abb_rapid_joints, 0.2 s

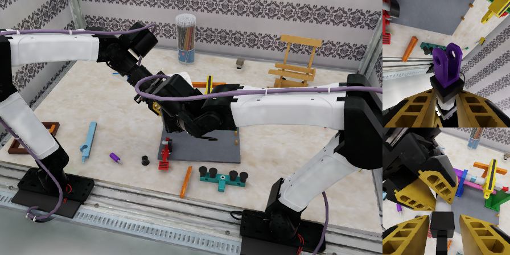R joints 81 70 52 -29 39 32, 157 -8 203, 71 41 -57, 52 -85 3, 37. L joints -36 79 61 -42 43 -83, 183 17 191, -13 -75 -65, 60 -58 55, 22. Camera -433 -181 755, 69 17 -70, 23 -97 -1
T_ROB_R: MoveAbsJ [80.5,69.8,51.7,-29.1,39.4,31.5], vmax, fine, tool0;
T_ROB_R: g_MoveTo 37.1;
T_ROB_L: MoveAbsJ [-35.5,79.5,61.3,-42.3,43.1,-83.0], vmax, fine, tool0;
T_ROB_L: g_MoveTo 22.5;

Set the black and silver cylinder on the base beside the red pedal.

T_ROB_R: MoveAbsJ [81.6,68.9,52.5,-31.5,39.9,32.7], vmax, fine, tool0;
T_ROB_R: g_MoveTo 37.2;
T_ROB_L: MoveAbsJ [-35.6,79.1,61.7,-41.9,43.2,-82.9], vmax, fine, tool0;
T_ROB_L: g_MoveTo 0.0;
